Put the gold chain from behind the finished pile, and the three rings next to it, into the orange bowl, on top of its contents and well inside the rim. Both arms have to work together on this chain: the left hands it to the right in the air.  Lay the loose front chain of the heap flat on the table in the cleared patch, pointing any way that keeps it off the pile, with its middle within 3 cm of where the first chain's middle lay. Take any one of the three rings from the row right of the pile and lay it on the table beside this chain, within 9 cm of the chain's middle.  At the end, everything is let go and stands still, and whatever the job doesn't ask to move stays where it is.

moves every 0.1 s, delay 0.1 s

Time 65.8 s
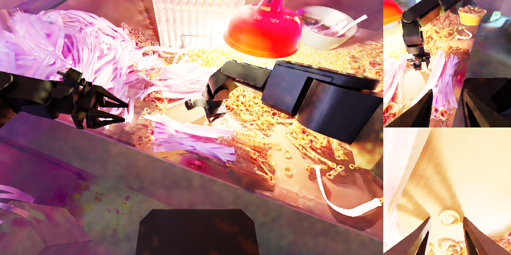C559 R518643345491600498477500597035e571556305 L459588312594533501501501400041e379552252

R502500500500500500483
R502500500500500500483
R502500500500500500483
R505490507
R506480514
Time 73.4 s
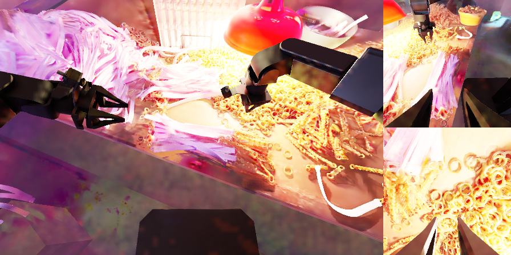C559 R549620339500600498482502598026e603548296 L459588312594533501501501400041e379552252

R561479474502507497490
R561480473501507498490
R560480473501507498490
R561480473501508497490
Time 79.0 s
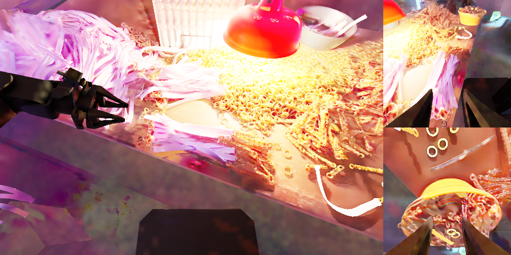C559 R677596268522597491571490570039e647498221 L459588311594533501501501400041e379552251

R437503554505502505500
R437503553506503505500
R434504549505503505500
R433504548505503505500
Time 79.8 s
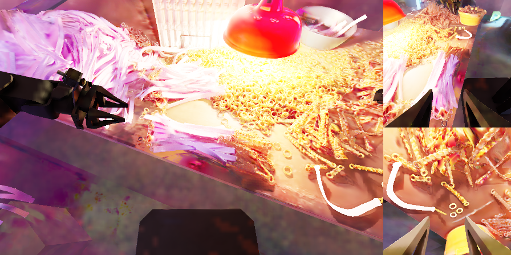C559 R631603302513599496583492555047e648518239 L459588311594533501501501400041e379552251

R427507536504503505500e489542536
R428507535504503505500e484542538
R426512531505503505500
R429514525503503504500
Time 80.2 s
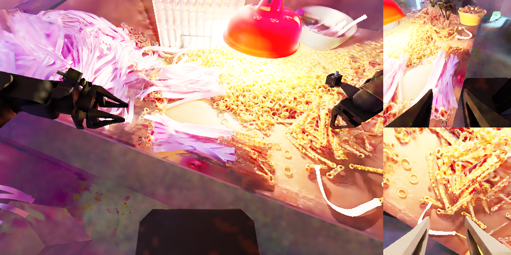C559 R604606316507600501588494546047e643533253 L459588311594533501501501400041e379552251

R428514523503503504500
R429514524503503504500
R428513525503502504500e461523548
R431512528503504503500e457518550
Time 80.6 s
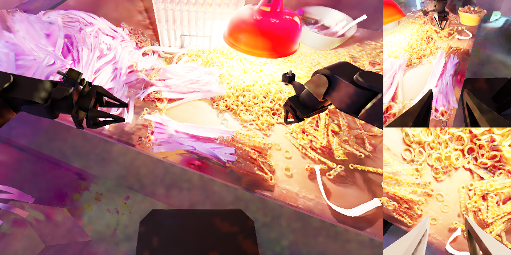C559 R576614323501600503592498540047e630548269 L459588311594533501501501400041e379552251

R436512530503505502500
R435516528503505503500
R442525525503504501500
R449530524502503500500e449515531
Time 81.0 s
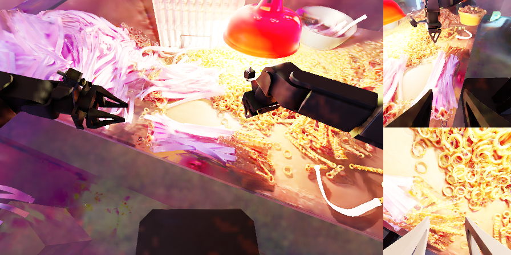C559 R552619331497600505594501534047e614556284 L459588311594533501501501400041e379552251

R466535519e459510523
R479533516
R493525514
R499522508
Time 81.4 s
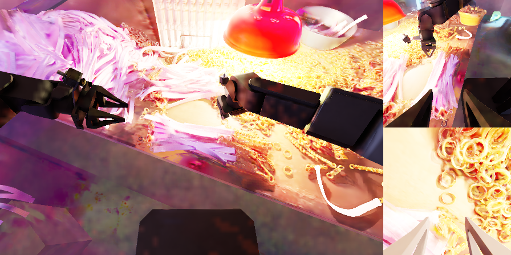C559 R534632339496600508595501532047e596563292 L459588311594533501501501400041e379552251

R502514503
R502508499
R501502500
hold
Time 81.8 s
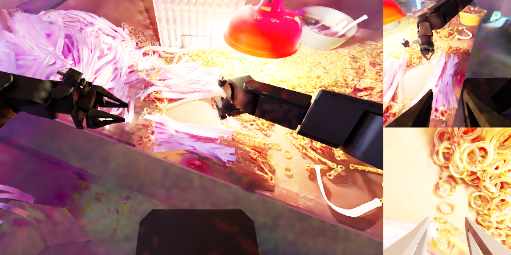C559 R534636340497600508595500531047e594565293 L459588311594533501501501400041e379552251

hold
R500506500
R499511501
R499511499
R500510498
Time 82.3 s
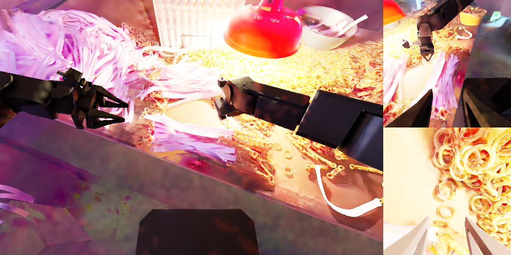C559 R534638341497600509595500531047e593565293 L459588311594533501501501400041e379552251

R501509499
R500509499
R500510498
R500511498
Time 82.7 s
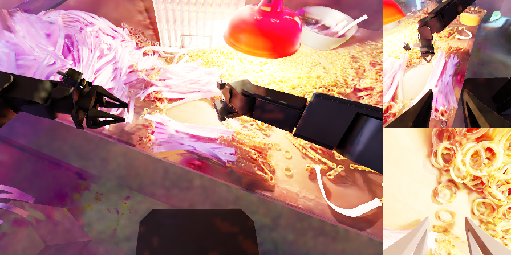C559 R534640341497600509595500532047e592566293 L459588312594533501501501400041e379552252

R500514498
R502514497
R502513497
R502511496
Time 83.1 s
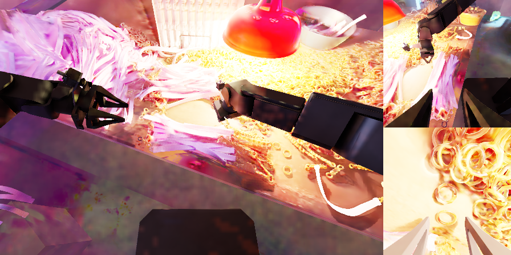C559 R533640341497600509595500532047e591566293 L459588311594533501501501400041e379552251

R502511496
R502511496
R502511496
R502511496
R502511496
R502511496
R502511496
R502511496
R502511496
R502511496
R503511496
R503501498499501500495
R504491500499501500495
R503488500500512500500
R501485501500522500500
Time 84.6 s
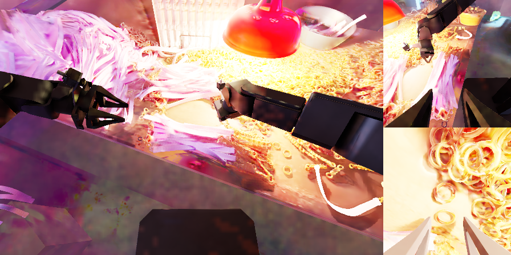C559 R534640341498600508596499528042e591566293 L459588311594533501501501400041e379552251

R496490499501520501500
R490497496501517502500
R490501495500509502500
R494499499
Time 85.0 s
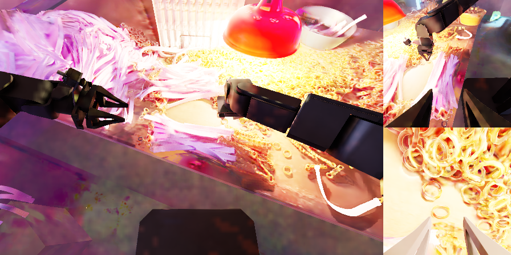C559 R535638340501600507600499500042e589568292 L459588311594533501501501400041e379552251

R499496503
R500496503
R500496503
R500496503
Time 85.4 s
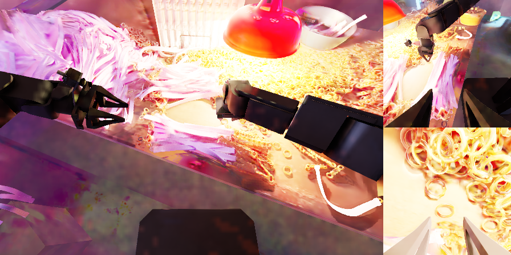C559 R534638340501600507600499499042e589569292 L459588311594533501501501400041e379552251

R500497502
R500498502
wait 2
R500504500
R499508500
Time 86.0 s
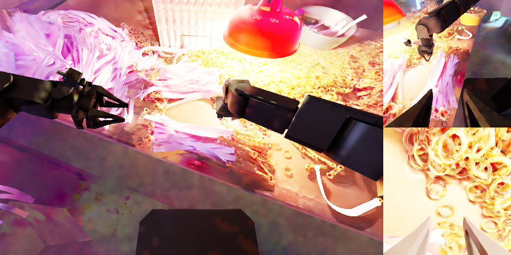C559 R534638340500600508600500499042e589569292 L459588311594533501501501400041e379552251

R499510499
R499510496
R500511496
R500512498
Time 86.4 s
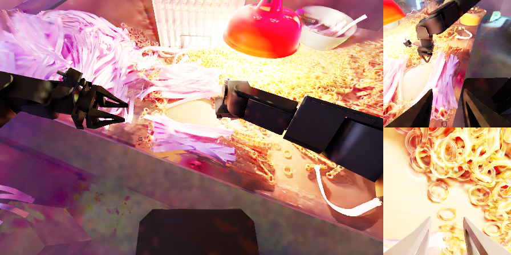C559 R533639341500600509600500500042e588570291 L459588311594533501501501400041e379552251

R500513498
R500513496
R500511495
R500511495
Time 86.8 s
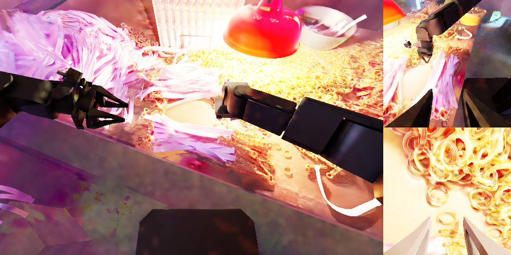C559 R533641341500600510600500500042e588571291 L459588311594533501501501400041e379552251

R500510495
R500510495
R500510495
R500510495
R500510495
R500510495
R500510495
R500510495
R500510495
R500510495
R500510495
R503500502
R505490509
R504482505
R502476500
R498488494
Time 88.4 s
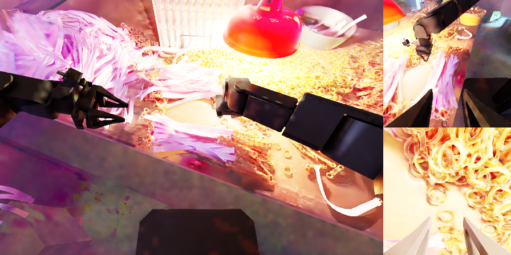C559 R534637342500600508600500498042e588569292 L459588311594533501501501400041e379552251

R499502492
R501508494
R502506495
R502506495
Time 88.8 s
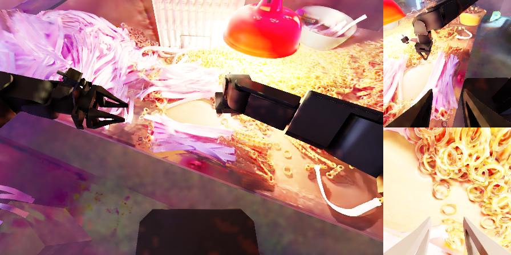C559 R533634342499600509600501499042e589568293 L459588311594533501501501400041e379552251

R502506495
R502506495
R502506495
R502505496
R502502499
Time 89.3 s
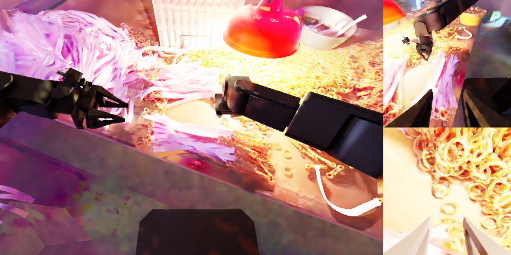C559 R533635341499600508600501499042e589568293 L459588311594533501501501400041e379552251

R502501500
hold
R503506499
R504511499
R504511498
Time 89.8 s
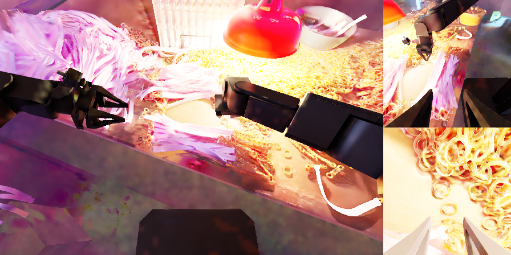C559 R533636341499600509600501500042e589569292 L459588311594533501501501400041e379552251

R504510499
R502508502
R501508501
R500509500
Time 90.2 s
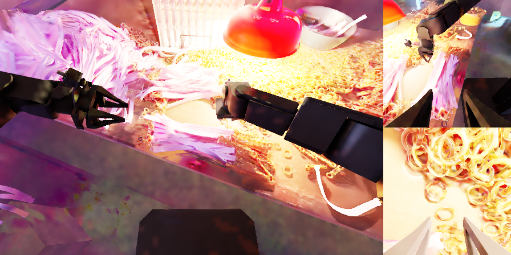C559 R534640340501600509600499500042e589570291 L459588311594533501501501400041e379552252

R499508500
R499510500
R499510500
R499510500
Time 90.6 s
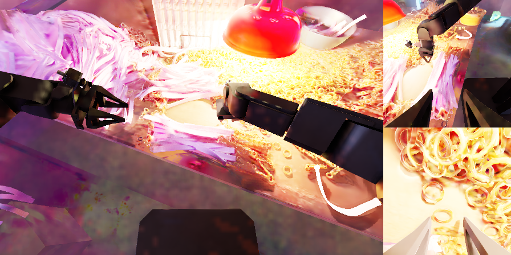C559 R535641340500600509600500500042e589571291 L459588311594533501501501400041e379552251

R499509500
R499509500
R500508500
R499508500
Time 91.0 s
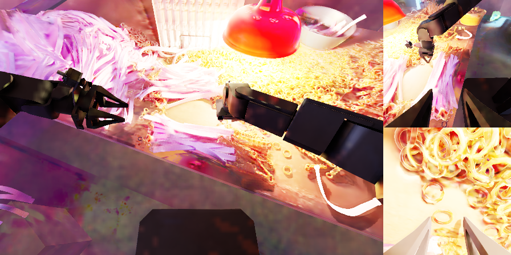C559 R535641340500600509600500500042e588571291 L459588311594533501501501400041e379552251

R500508500
R500508500
R499508500
R500508500
R500508500
R499508500
R499508500
R500508500
R498505499500507501500
R497502498500513501500
R496503498499516501500
R496504498499516501500
R494505500499510501500
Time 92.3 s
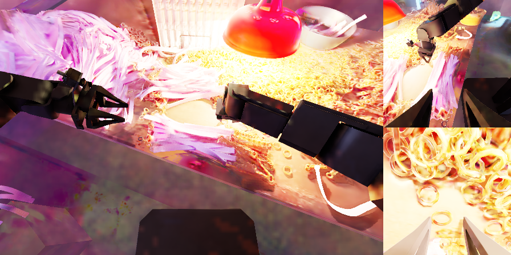C559 R535642340502600509599499483042e586573290 L459588311594533501501501400041e379552251

R493504501499503502500
R496504500
R497502500
R496500500
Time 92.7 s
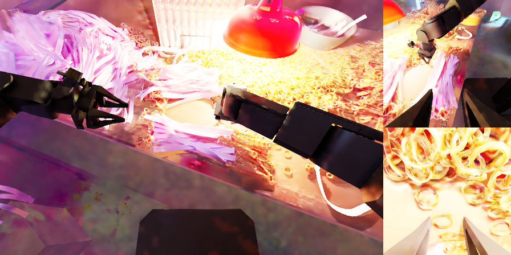C559 R535643340503600509598499478042e584575289 L459588311594533501501501400041e379552251

R496500500
R496500500
R496500500
R496500500
R497500499
hold
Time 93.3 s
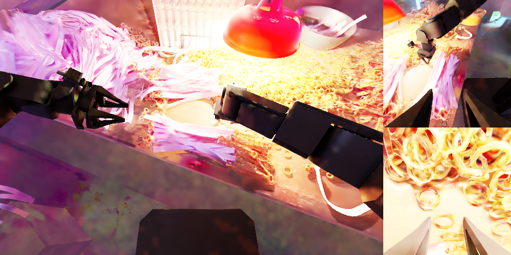C559 R534643340502600509597500477042e584575289 L459588311594533501501501400041e379552251

hold
hold
R499500500500500500468
R500500500500500500468
R499500500500500500481
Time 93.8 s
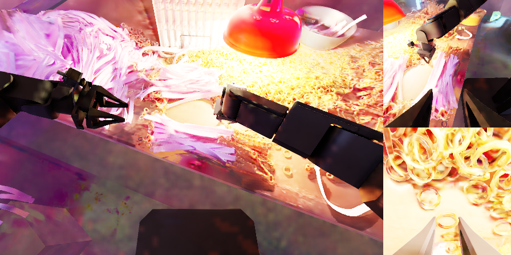C559 R534643340502600509597500477029e584575289 L459588311594533501501501400041e379552251

R500500500500500500482
R500500500500500500482
R500500500500500500482
R499490505
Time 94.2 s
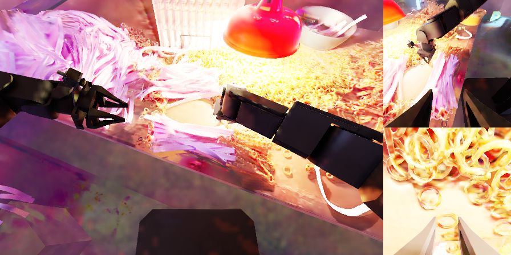C559 R534643340501600509597501477028e584575290 L459588311594533501501501400041e379552251

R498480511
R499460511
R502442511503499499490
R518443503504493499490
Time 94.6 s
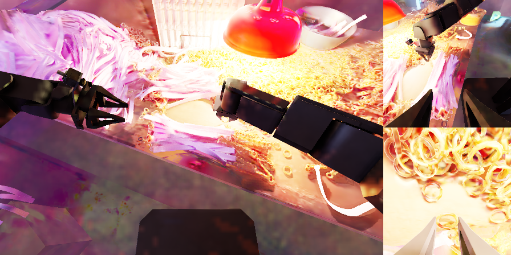C559 R533636340501600504597500475028e585571292 L459588311594533501501501400041e379552251

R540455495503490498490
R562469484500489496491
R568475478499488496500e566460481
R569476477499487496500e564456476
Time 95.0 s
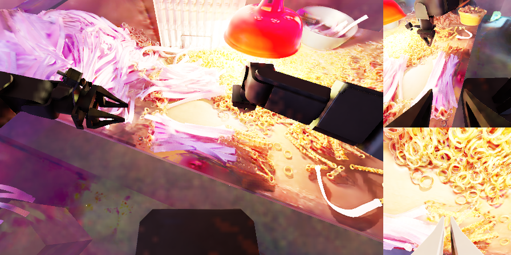C559 R548622336502600503599499487008e600560292 L459588311594533501501501400041e379552252

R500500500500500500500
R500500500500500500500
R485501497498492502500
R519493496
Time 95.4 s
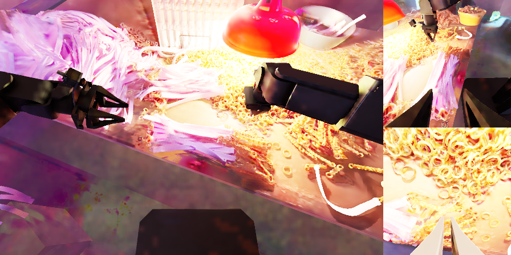C559 R553620333501600502600499496009e609555290 L459588311594533501501501400041e379552251

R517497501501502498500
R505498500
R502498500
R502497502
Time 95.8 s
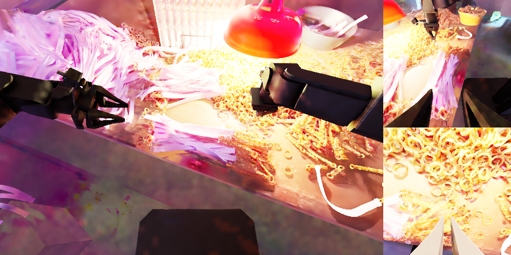C559 R558620332503600501600497495009e612553288 L459588311594533501501501400041e379552251

R498499504501494500533
R493501505501488501533
R489502510501481501520
R486503515501476502500e495486512
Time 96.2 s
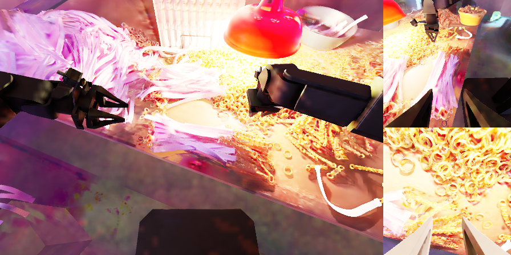C559 R555620332500600502600499509040e611552288 L459588311594533501501501400041e379552251

R486504517501475502500e493484514
R485503518502473501500
R483505517502474502500
R485506517502474502500
